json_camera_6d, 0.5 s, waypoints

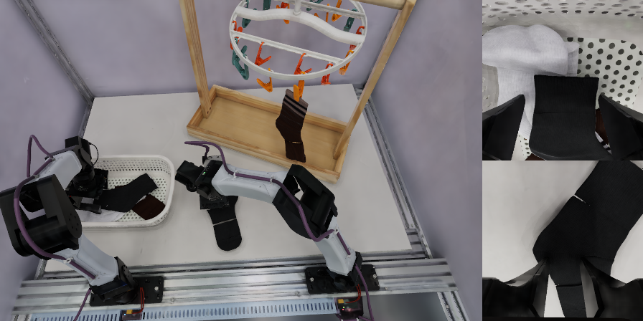R -81 141 923, -2 20 98, 100 -9 4, 35. L -463 124 938, -34 52 78, -3 -84 55, 85. Camera 888, -2 -52 -85
{"right": {"position": [-0.081, 0.141, 0.923], "rotation": [-0.093, -0.976, 0.196, 0.996, -0.088, 0.035], "gripper": 0.035}, "left": {"position": [-0.463, 0.124, 0.938], "rotation": [-0.941, -0.163, -0.297, -0.029, -0.836, 0.548], "gripper": 0.085}}

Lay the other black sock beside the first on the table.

{"right": {"position": [-0.074, 0.149, 0.934], "rotation": [-0.108, -0.971, 0.211, 0.994, -0.103, 0.037], "gripper": 0.035}, "left": {"position": [-0.465, 0.126, 0.944], "rotation": [-0.936, -0.172, -0.307, -0.028, -0.833, 0.552], "gripper": 0.086}}
